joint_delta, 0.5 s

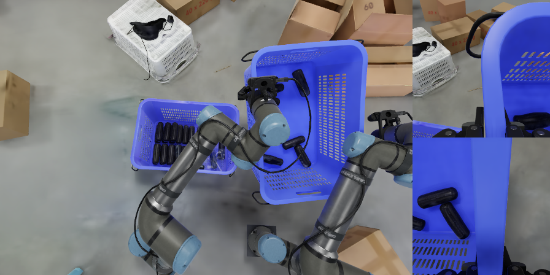R joints -110 -92 -65 -107 97 -30, 441 -571 676, 16 7 -98, 18 -98 -4, 19. L joints -126 -114 -43 -70 120 -34, 612 -149 798, 79 4 -61, 11 -99 8, 18. Camera 194 1 1549, 27 2 -96, 4 -100 -1

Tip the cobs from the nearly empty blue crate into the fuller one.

R638580409636568655481 L582575477598519670482
